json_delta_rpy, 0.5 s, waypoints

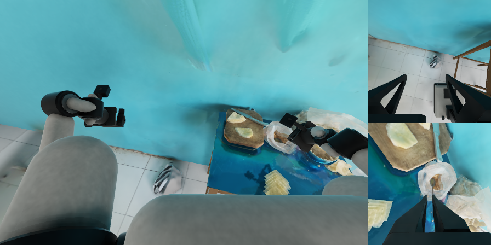R 458 -388 122, 56 0 -83, 62 -67 42, 12. L 481 345 197, 58 1 -81, 1 -100 0, 89. Base. Camera 63 61 619, 70 0 -72, 1 -100 0

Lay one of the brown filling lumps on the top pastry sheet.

{"right": {"position": {"x": 20.1, "y": -9.9, "z": -15.0}, "rotation": {"roll": -6.6, "pitch": 1.3, "yaw": 17.8}, "grip": 0.14}, "left": {"position": {"x": 1.1, "y": -0.2, "z": 1.1}, "rotation": {"roll": 0.0, "pitch": -0.3, "yaw": -0.1}}, "base": {"forward": -0.1, "left": -0.1, "turn_left": 0.0}}
